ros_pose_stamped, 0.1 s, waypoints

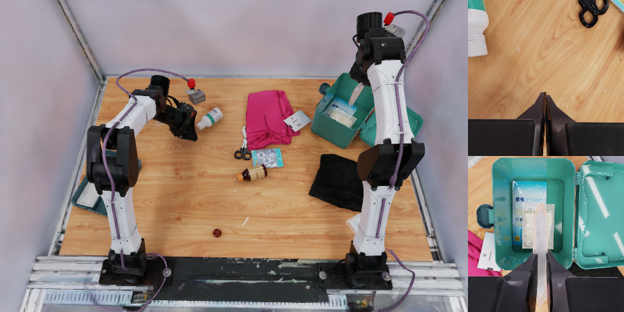R 502 -342 267, 55 -40 -74, -59 -81 0, 7. L 420 168 85, 16 -68 -71, -78 -53 33, 0. Camera -170 18 979, 50 2 -87, 2 -100 -1
right_pose: {position: {x: 0.5017, y: -0.3421, z: 0.2669}, orientation: {x: 0.887, y: -0.286, z: 0.344, w: 0.113}}
right_gripper: {position: 0.0069}
left_pose: {position: {x: 0.4198, y: 0.1675, z: 0.0846}, orientation: {x: 0.843, y: -0.383, z: 0.229, w: 0.301}}
left_gripper: {position: 0.0000}

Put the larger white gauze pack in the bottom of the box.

right_pose: {position: {x: 0.5015, y: -0.3457, z: 0.2453}, orientation: {x: 0.894, y: -0.280, z: 0.325, w: 0.131}}
right_gripper: {position: 0.0000}
left_pose: {position: {x: 0.4189, y: 0.1676, z: 0.0838}, orientation: {x: 0.843, y: -0.383, z: 0.227, w: 0.301}}
